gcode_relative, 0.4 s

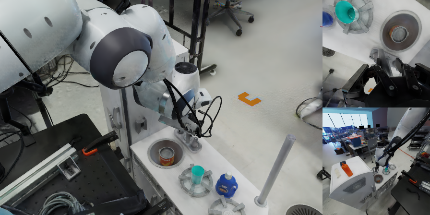R 663 186 138, 14 8 -99, -48 88 1, 44. Camera 190 -365 924, 40 62 -67, 84 -54 0

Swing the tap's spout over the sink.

G91 G1 X-11.1 Y13.7 Z0.6 A0.0 B0.0 C0.0 S45.4
